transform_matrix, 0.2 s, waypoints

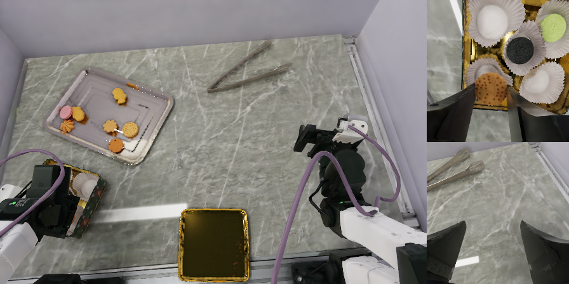R 344 -317 118, 97 -16 -18, -18 -98 -8, 83. L 185 352 64, 18 52 -84, 96 -28 3, 47. Camera 47 -30 790, 39 -1 -92, -7 -100 -2
right matrix: 0.168 -0.181 0.969 0.344 -0.111 -0.980 -0.164 -0.317 0.980 -0.080 -0.184 0.118; gripper: 0.083
left matrix: 0.220 0.960 0.175 0.185 0.808 -0.280 0.519 0.352 0.547 0.028 -0.837 0.064; gripper: 0.047

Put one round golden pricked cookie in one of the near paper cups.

right matrix: 0.166 -0.181 0.969 0.344 -0.111 -0.980 -0.164 -0.317 0.980 -0.080 -0.183 0.118
left matrix: 0.279 0.955 0.098 0.180 0.808 -0.289 0.513 0.351 0.518 -0.064 -0.853 0.049; gripper: 0.001
